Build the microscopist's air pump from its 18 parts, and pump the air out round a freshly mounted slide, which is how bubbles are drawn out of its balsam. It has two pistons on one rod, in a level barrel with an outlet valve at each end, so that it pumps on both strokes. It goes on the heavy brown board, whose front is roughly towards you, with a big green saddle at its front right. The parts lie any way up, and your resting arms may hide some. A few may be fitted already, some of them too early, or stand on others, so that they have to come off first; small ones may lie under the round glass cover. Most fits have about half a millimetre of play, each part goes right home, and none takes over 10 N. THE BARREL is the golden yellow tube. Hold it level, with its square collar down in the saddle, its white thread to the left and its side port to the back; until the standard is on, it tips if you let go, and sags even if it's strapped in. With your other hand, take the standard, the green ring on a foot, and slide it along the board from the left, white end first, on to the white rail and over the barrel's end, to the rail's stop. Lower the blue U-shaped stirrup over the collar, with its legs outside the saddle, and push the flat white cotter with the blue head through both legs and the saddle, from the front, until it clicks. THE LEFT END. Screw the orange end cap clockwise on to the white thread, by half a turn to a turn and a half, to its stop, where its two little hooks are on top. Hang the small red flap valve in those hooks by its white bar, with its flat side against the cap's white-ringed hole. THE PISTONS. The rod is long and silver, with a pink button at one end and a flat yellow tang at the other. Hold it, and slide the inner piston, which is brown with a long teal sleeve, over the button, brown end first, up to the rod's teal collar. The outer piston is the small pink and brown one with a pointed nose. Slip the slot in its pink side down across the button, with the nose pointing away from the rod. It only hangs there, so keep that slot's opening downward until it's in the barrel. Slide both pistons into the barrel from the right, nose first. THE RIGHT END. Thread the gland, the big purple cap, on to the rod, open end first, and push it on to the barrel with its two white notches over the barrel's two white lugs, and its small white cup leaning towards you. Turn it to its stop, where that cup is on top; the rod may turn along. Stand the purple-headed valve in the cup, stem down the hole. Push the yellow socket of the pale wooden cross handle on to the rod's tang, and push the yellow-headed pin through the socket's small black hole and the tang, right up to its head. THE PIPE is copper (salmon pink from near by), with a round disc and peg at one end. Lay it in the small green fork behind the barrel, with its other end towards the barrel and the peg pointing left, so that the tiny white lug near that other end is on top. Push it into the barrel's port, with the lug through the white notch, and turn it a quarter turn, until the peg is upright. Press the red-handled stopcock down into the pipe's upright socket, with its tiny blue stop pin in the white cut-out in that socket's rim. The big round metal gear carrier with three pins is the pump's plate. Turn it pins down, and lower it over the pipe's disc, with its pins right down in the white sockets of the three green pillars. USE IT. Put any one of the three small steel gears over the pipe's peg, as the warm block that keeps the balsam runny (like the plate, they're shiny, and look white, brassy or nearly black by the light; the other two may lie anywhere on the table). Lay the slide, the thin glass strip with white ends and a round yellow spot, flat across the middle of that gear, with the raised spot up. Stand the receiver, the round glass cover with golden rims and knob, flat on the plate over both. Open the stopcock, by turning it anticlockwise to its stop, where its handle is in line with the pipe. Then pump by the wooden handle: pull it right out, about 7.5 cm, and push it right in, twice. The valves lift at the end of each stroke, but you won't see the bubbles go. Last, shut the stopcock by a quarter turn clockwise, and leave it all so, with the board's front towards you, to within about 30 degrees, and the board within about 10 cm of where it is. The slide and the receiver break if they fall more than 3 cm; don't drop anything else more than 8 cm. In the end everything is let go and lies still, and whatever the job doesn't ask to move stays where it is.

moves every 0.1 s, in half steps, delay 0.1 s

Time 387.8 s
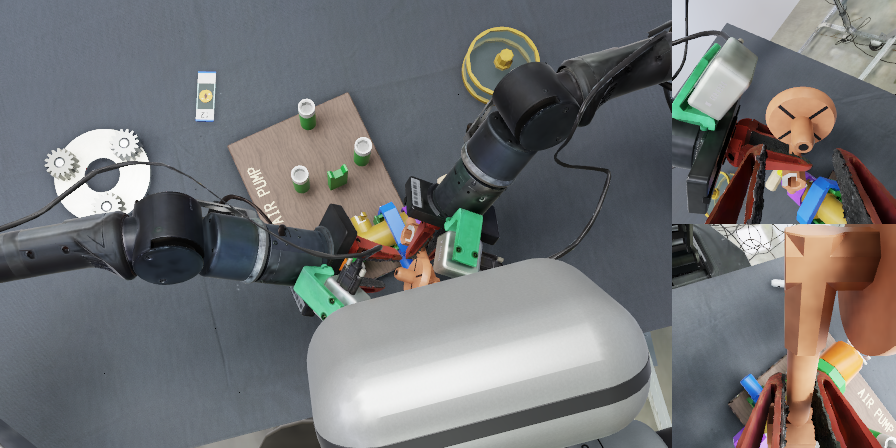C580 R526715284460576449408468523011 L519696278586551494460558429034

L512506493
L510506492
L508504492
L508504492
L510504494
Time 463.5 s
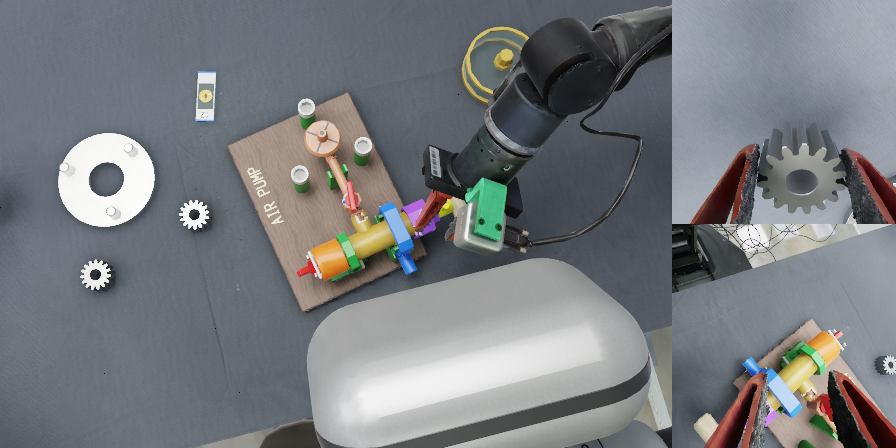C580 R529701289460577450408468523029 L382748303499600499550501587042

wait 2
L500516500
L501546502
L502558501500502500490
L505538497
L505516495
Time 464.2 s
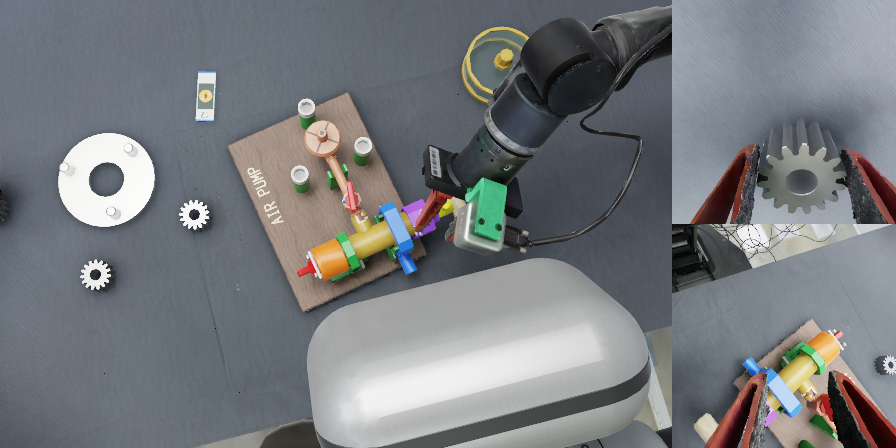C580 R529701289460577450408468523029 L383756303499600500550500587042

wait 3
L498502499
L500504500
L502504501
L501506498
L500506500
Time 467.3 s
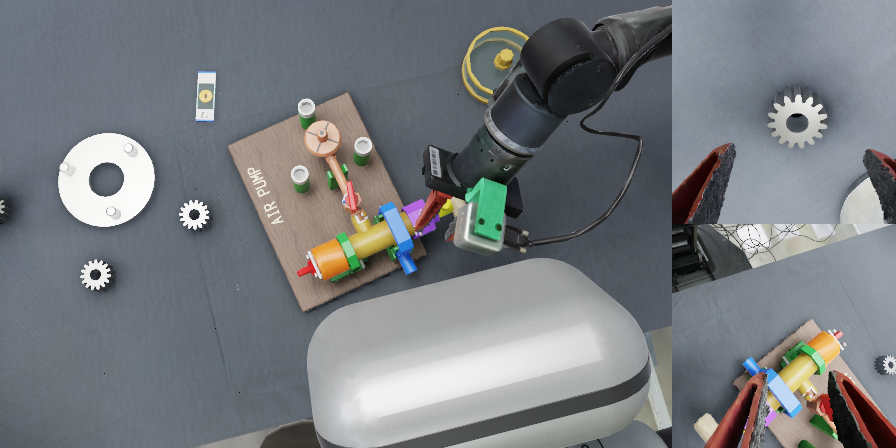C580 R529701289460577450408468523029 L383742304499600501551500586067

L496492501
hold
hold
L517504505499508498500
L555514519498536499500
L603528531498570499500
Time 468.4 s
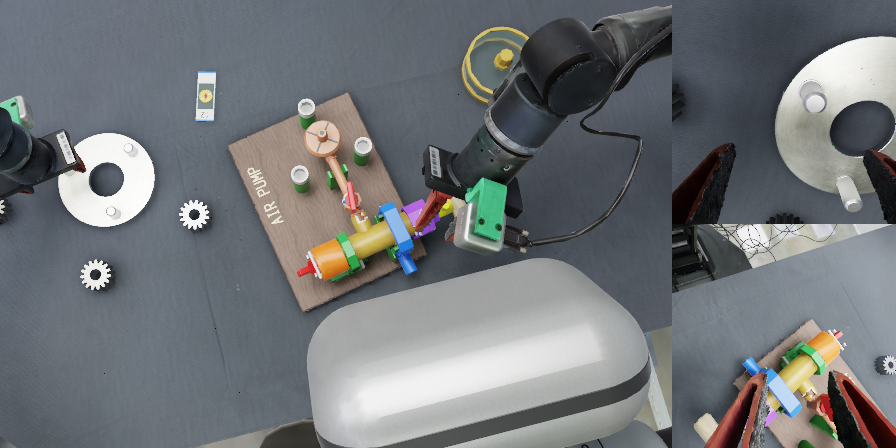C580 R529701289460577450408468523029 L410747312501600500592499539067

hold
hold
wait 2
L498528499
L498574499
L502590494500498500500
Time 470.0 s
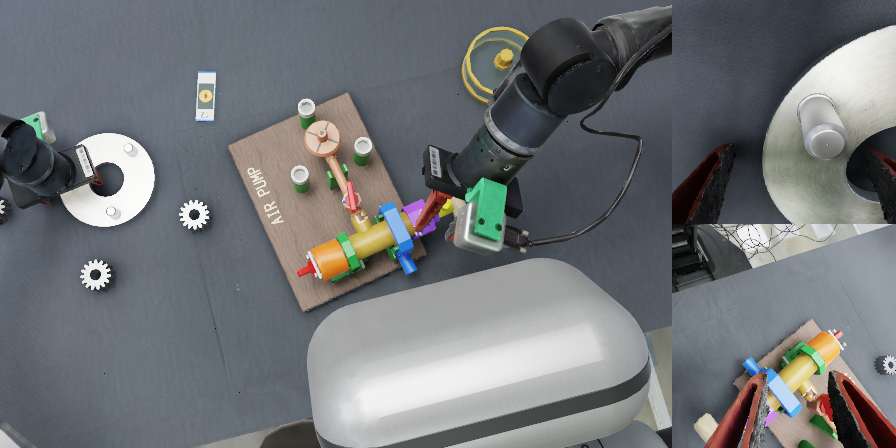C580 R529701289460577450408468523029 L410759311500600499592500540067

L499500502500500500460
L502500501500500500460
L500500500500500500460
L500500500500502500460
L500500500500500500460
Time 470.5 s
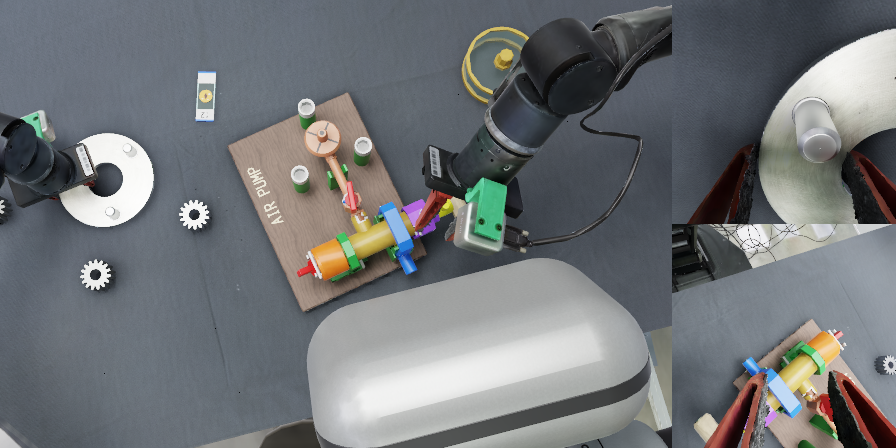C580 R529701289460577450408468523029 L410759312500600499592500540043

L499474498
L499448498
L499436498
L489422510
L488440513
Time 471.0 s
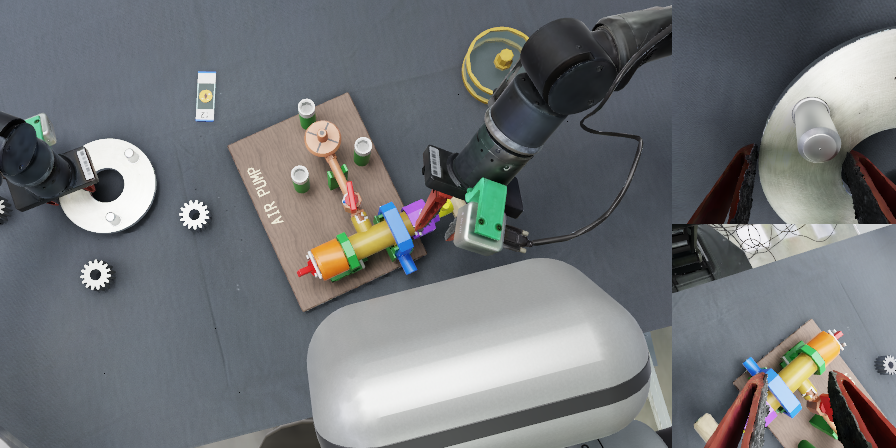C580 R529701289460577450408468523029 L411753309501600497592501539043

L493464513
L496480507
L497484505
L497484505
L497484505
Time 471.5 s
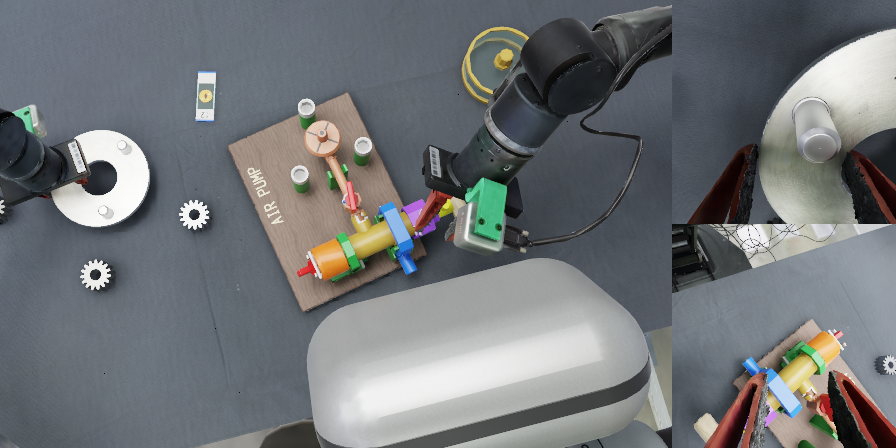C580 R529701289460577450408468523029 L410750310500600498592500539043

L497488505
L499492504
L499496502
hold
hold
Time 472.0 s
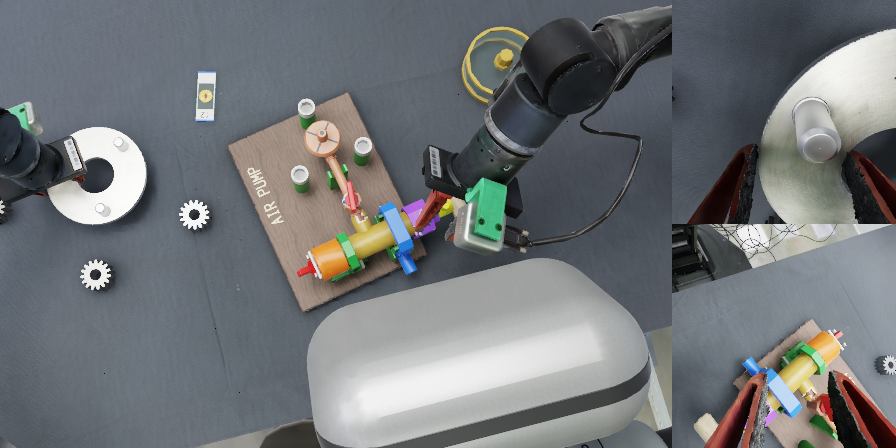C580 R529701289460577450408468523029 L410748311500600499592500540043

hold
L508500502
L527498509507500496490
L555494519517502492490
L583490524524504486490
L607482518528506480490
L630474510529506475490
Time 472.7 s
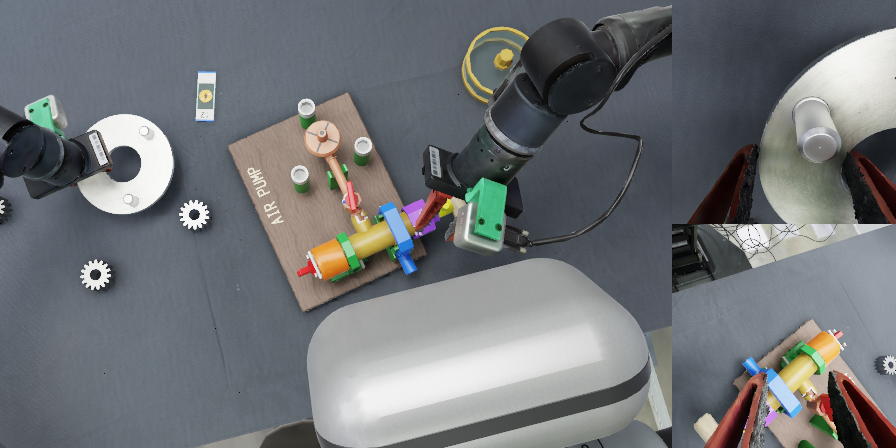C580 R529701289460577450408468523029 L426745315510599514591486538043

L649464494530506466490
L664452475529508460490
L667440455524510457490
L663430440519512453490
L651424428514512454490
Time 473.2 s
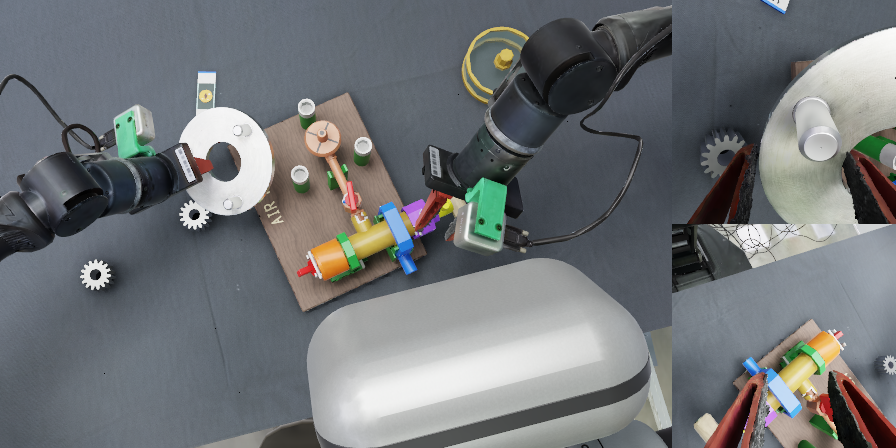C580 R529701289460577450408468523029 L466731309544584534581447527043

L633426421509512457490
L609432423506512460490
L581446437504508468490
L548468459503504480490
L522488481502502492490
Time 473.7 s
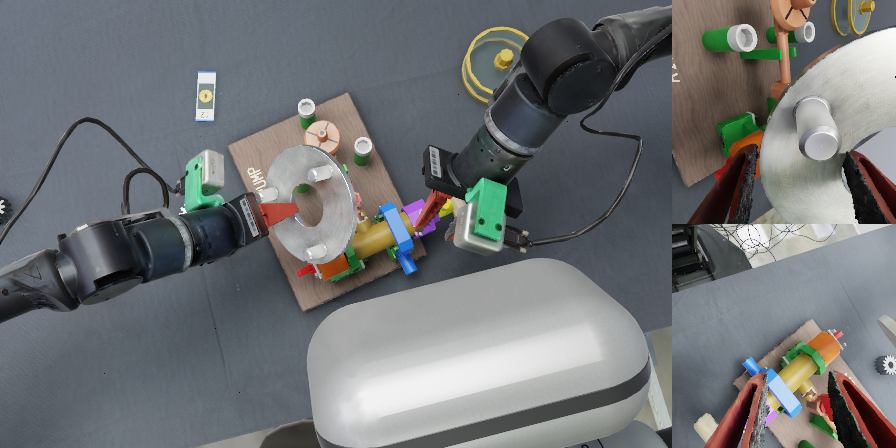C580 R529701289460577450408468523029 L490715294567566533564426519043

L510498494
L507500498
L509500498
L509500498
L507500498
L505500497
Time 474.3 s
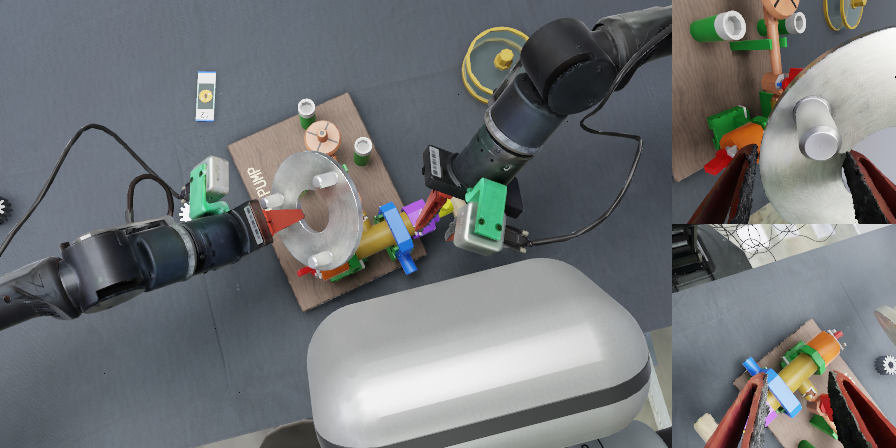C580 R529701289460577450408468523030 L490715293567566534564425518043

L503500497
L502500499
R486478505508492508500
R460430510526478526500
R441390513540466537500
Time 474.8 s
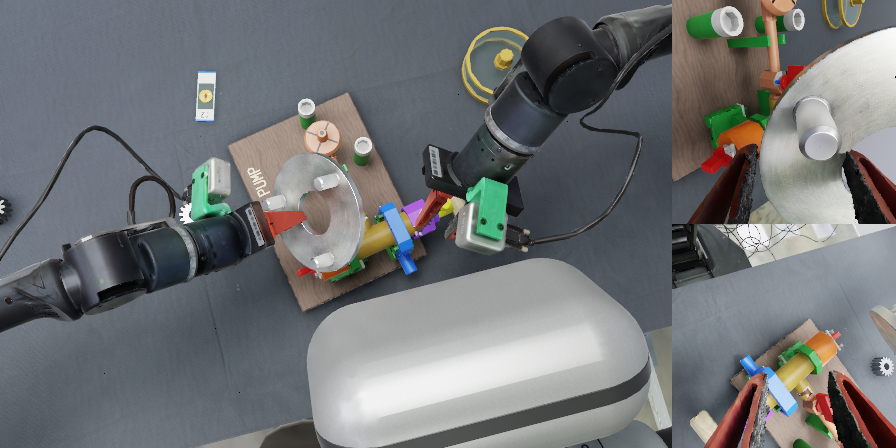C580 R526697291458577453410460515030 L491715293568565534563425518043

R449398505537468533500
R473446499519486515500
R493486496505496503500
R499500496
R499500496
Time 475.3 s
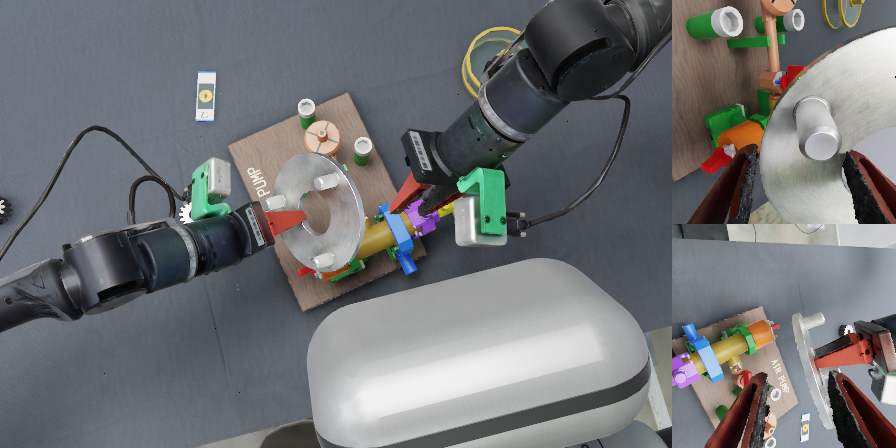C580 R520684292452578460416446496030 L491715293568565534563425518043

R499500496
R499500496
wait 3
R488510507509492506500
R461528521527478524500
R440542530541468534500
R451538520532474527500
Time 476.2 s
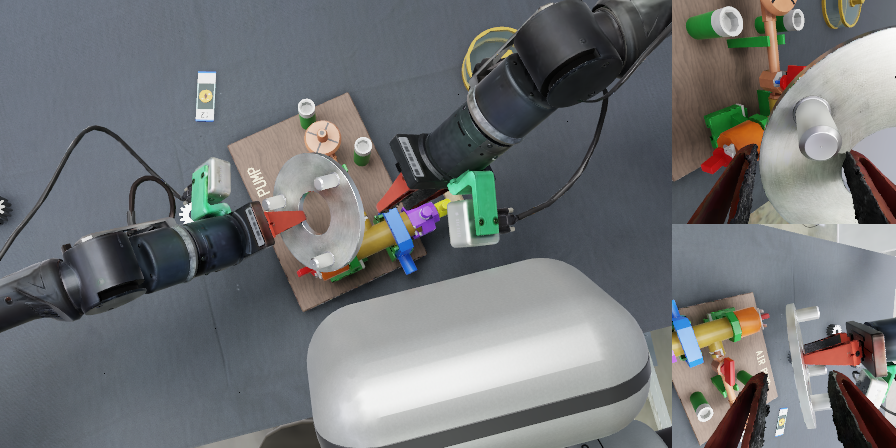C580 R514688295447578466427438473030 L491715293568565534563425518043

R475520508511488511500
R493508504
R499502504
hold
hold
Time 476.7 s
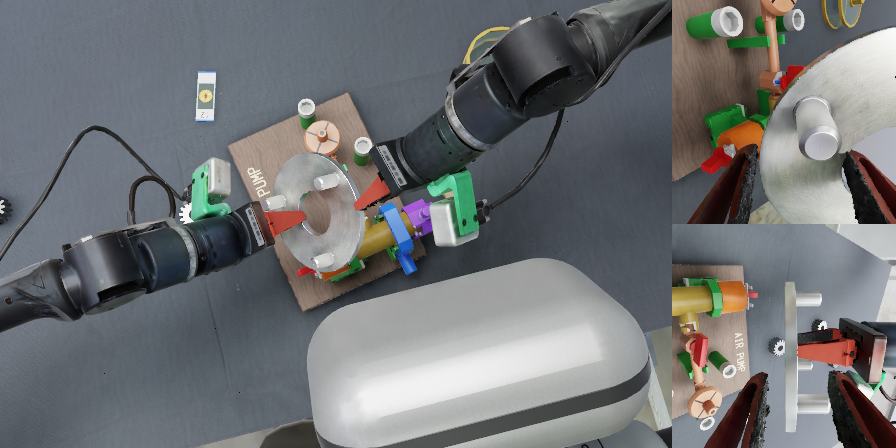C580 R510690296444577467431436466030 L491715293568565534563425518043

R499500504
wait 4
R496506499
R491512496
R490518491
R490518491
R492512492
R494510492
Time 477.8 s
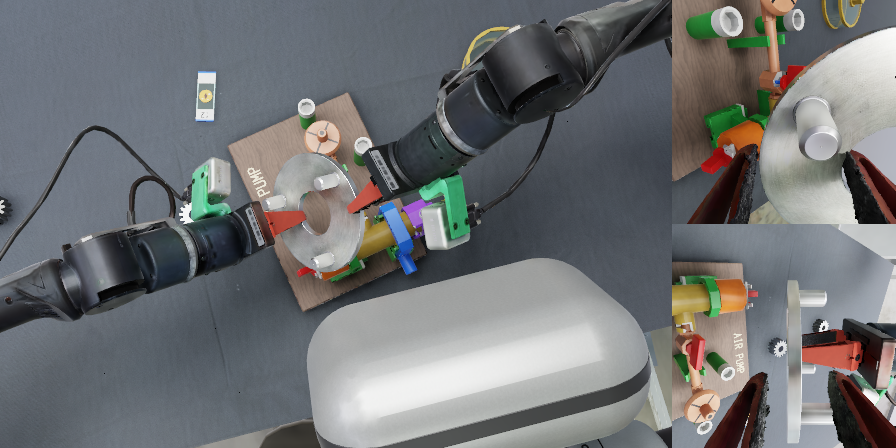C580 R508693295445577467432436465030 L491715293568565534563425518043

R491512494
R491512494
R491512494
R493510494
R495510495
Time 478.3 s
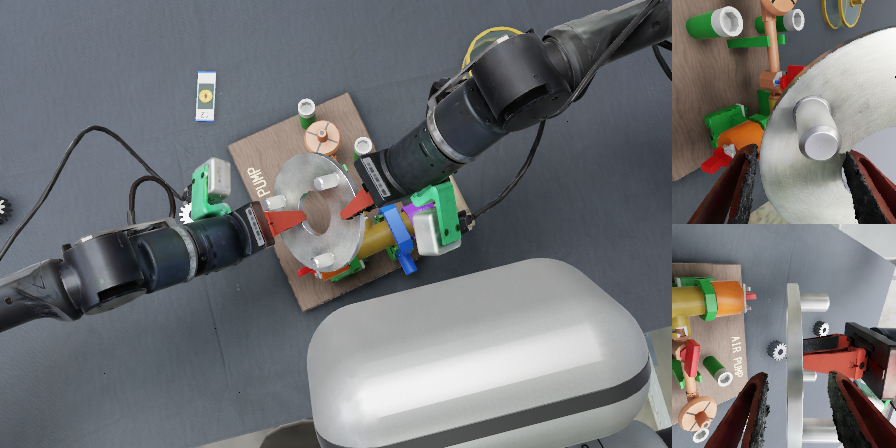C580 R507695294444577468432436465030 L491715293568565534563425518043

R497508497
R497506497
R495506497
R495508497
R495508497
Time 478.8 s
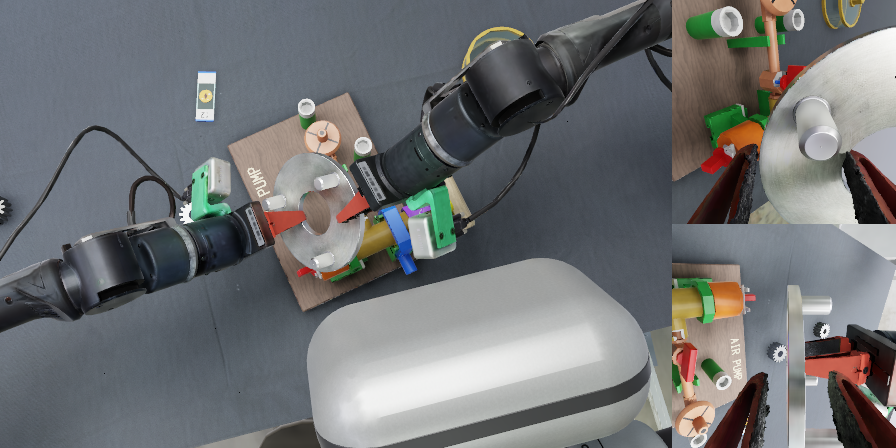C580 R506697293444576467432436465030 L491715293568565534563425518043

R497506497
R497504497
R497504497
R497506497
R497506497498498499500
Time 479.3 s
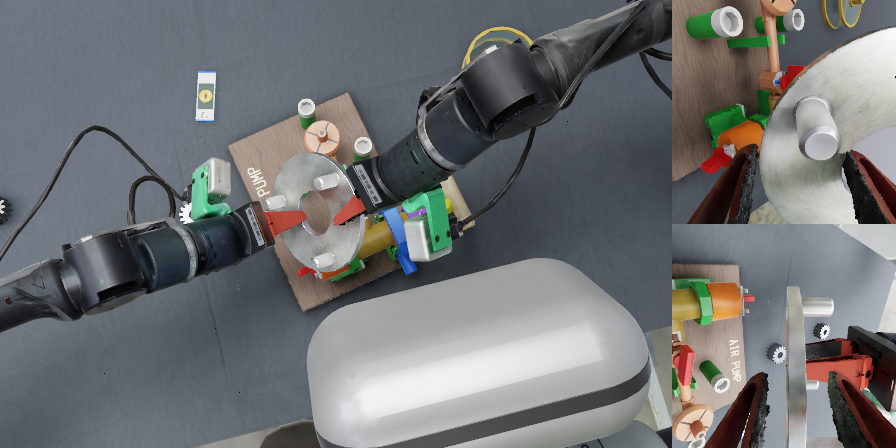C580 R505698293444576467432436465030 L491715293568565534563425518043

R497506497
R497506497
R497506495
R497504497
R497504497
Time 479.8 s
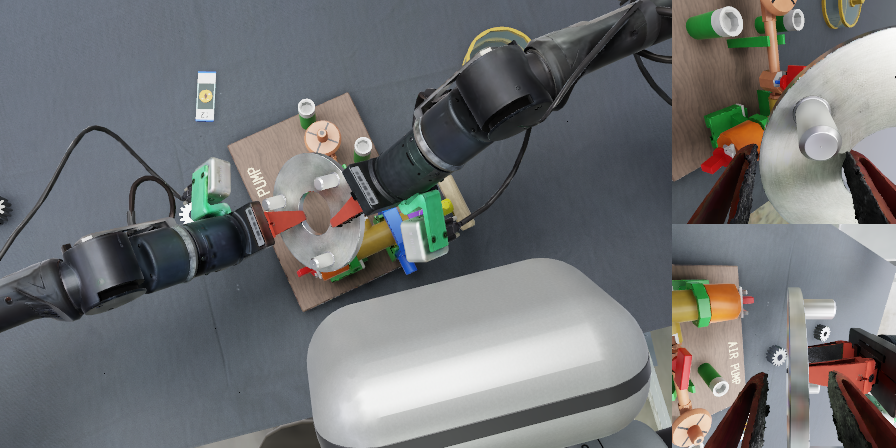C580 R504699292445576466432435465030 L491715293568565534563425518043

R499504498
hold
hold
hold
hold
R500502500500500500470
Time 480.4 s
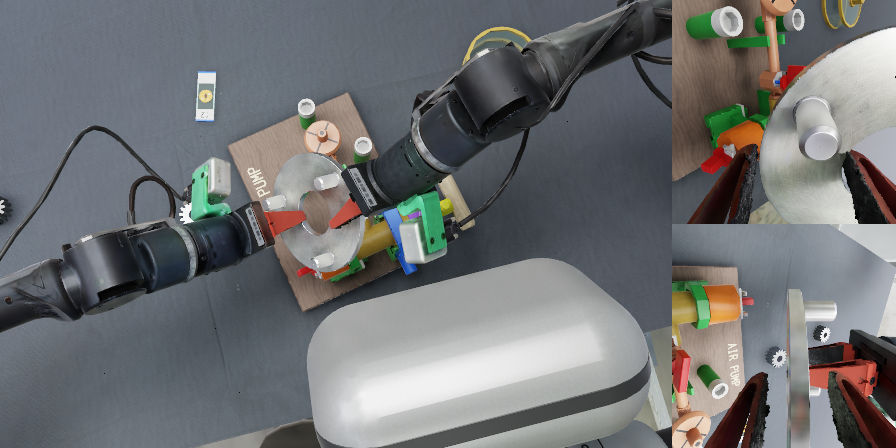C580 R504699292445576466432435465030 L491715293568565534563425518043

R500500500500500500470
R500500500500500500484
R500500500500500500493
R500500500500500500493
R500500500500500500493
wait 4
L500500500500500500520
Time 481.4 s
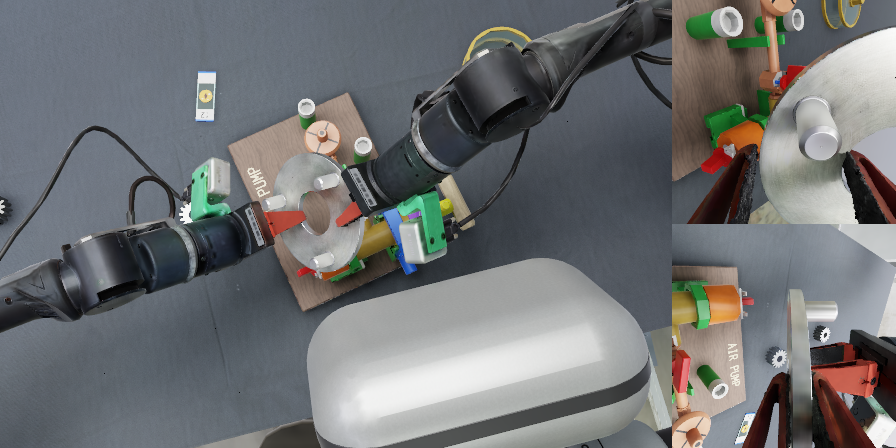C580 R504699292445576466432435465008 L491715293568565534563425518043

L500500500500500500520
L500500500500500500516
R494492500 L496506499
R496492501 L496506499
R498494501 L496504499
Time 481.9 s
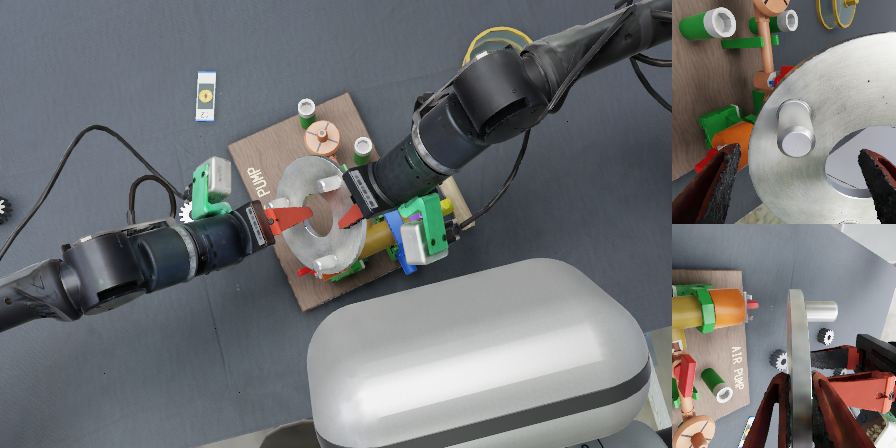C580 R504700292446577466431436465008 L491714293569564534562424517062

L498504499
L482486491
L465466484
L462440488
L466424495
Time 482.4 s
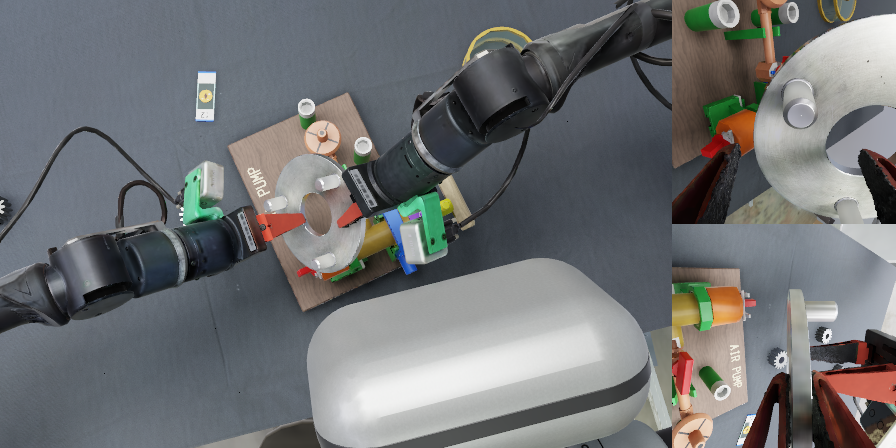C580 R504700292445576466432436465008 L488709290569565532562424519062

L479446501505500503500
L486476505505500503500
L496494501
hold
hold
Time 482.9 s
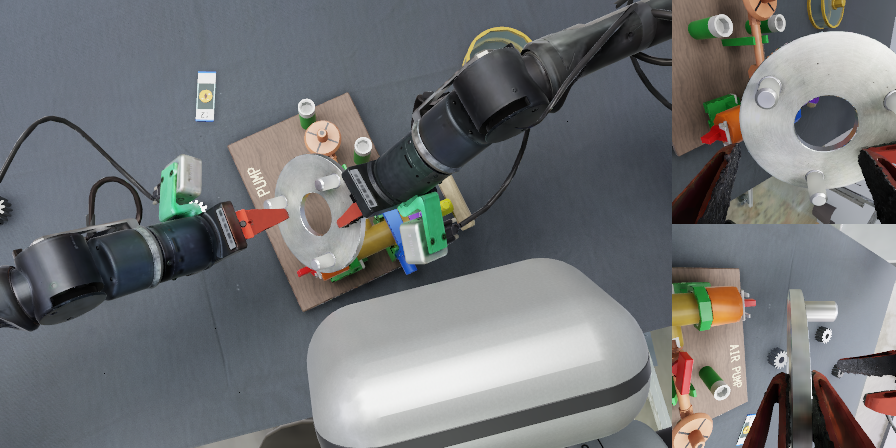C580 R504700292445576466432436465008 L485703290568565534563424518062

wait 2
L490500489
L474502458
L456504424
L445504405
L450504408497492497500
L464502435497492497500
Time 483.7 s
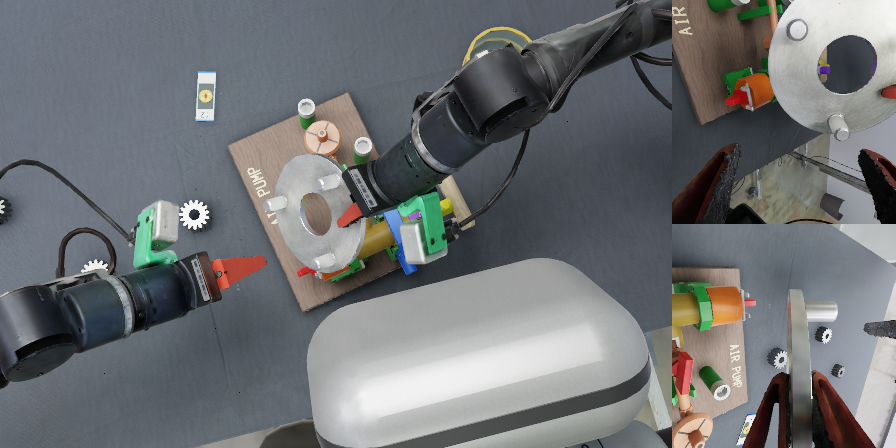C580 R504700292445576466432436465008 L478702274569564533564424514062

L479504470496494499500
L492502492
hold
L502502499
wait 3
R501502498498502499493
R501504498488508497493
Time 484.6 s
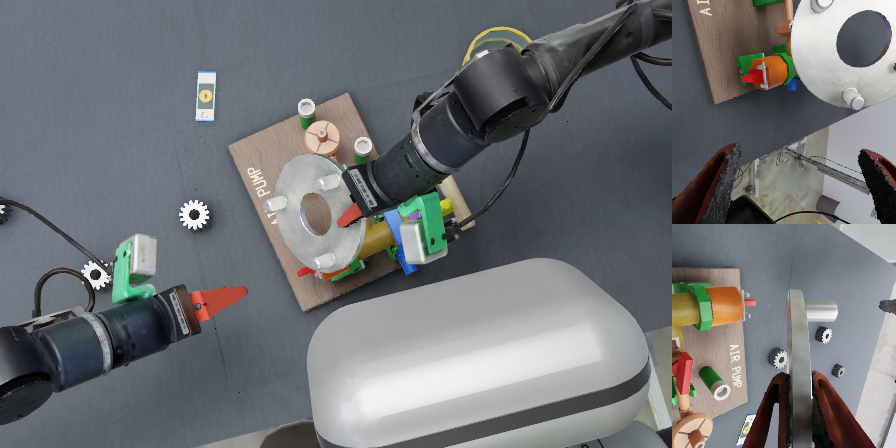C580 R504700292445576466431436466008 L475702270568565534563425517062

R503510497477514492493
R503516495464522486493
R503518495455528484493
R503518497445532479493
R503520497438538475493
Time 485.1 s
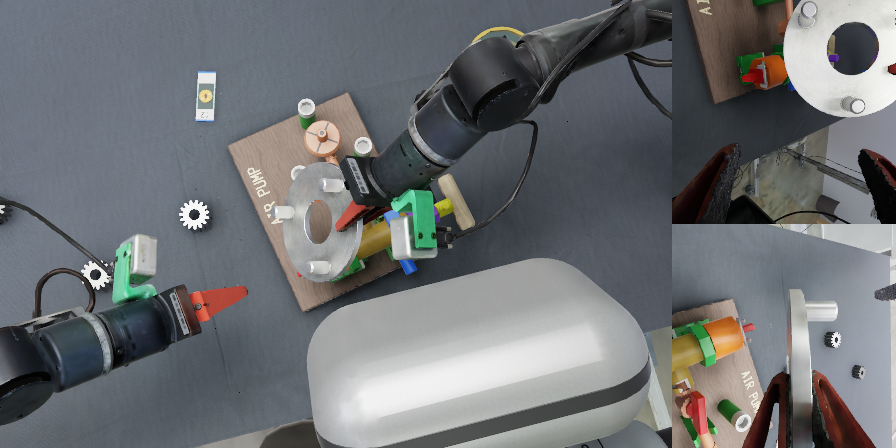C580 R504702290446570453421439501008 L475702270568565534563424517062

R500518500431544473493
R499516504423546471493
R497514512417548470493
R495512519415550469493
R493512527412550466493
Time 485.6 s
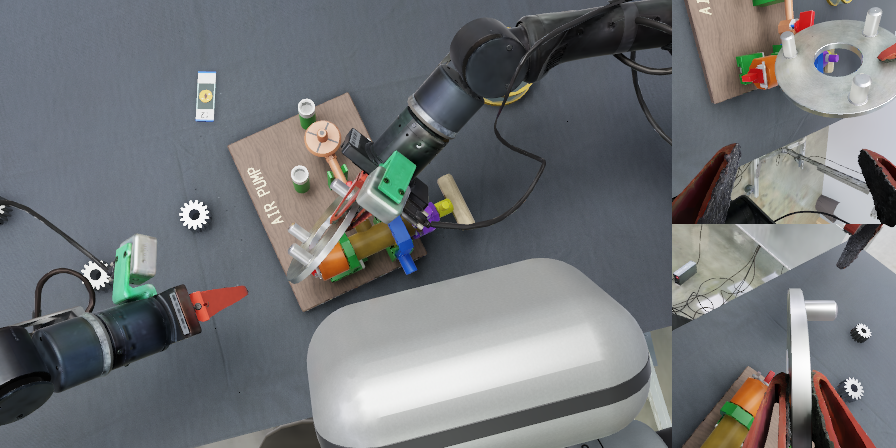C580 R503704293437546437425484564008 L475702270568565534563424517062

R493514535408550465493
R492516545407550467493
R496522555407548469493
R500526564408546472493
R503532567412542475493
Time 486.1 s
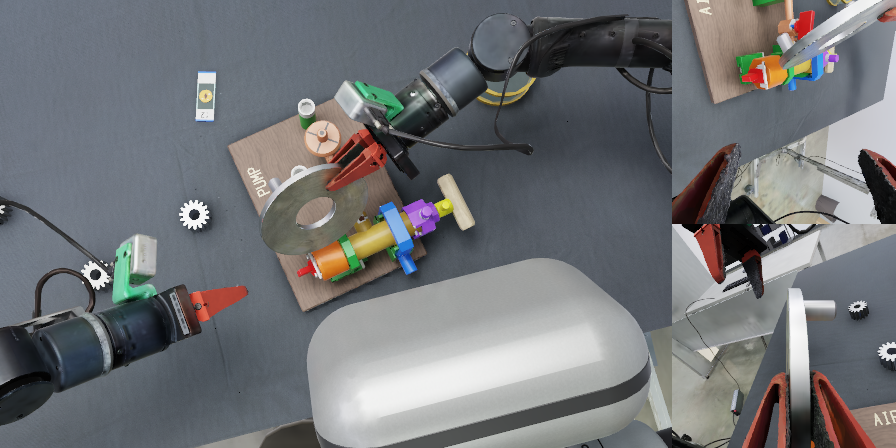C580 R500707307418517446465560572008 L475702270568565534563424517062

R509536569415540478493
R514538566420536483493
R517540562427532487493
R518540557435528489493
R519536544442524491493
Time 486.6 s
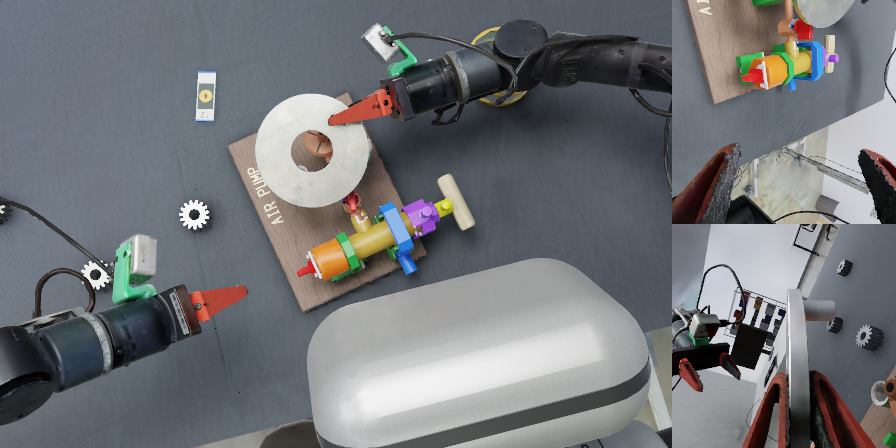C580 R502717327404504472496597525008 L475702270568565534563424517062

R518528534454518494493
R517518521466512497493
R510508509477506500493
R505498495489498503493
R501492488495496505493
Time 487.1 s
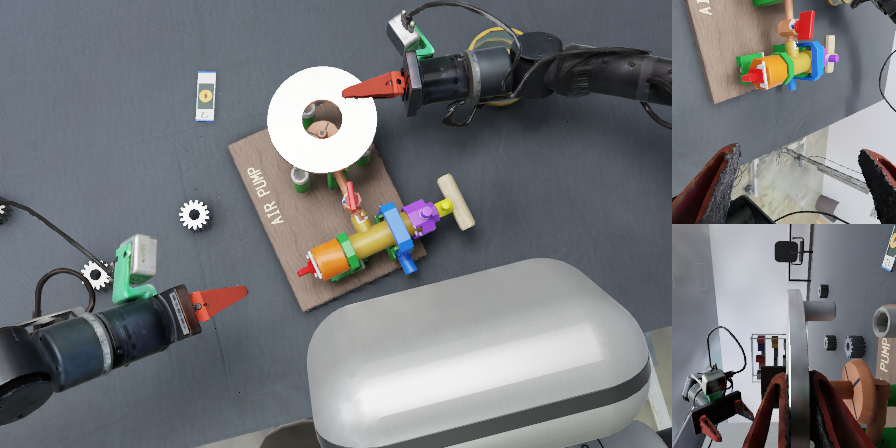C580 R505723335401504484504600502008 L475702270568565534563424517062

R498488485495494505493
R498488485495494505493
R498488485495494505493
R498488485497494505493
R497492489497496505493
R496494491
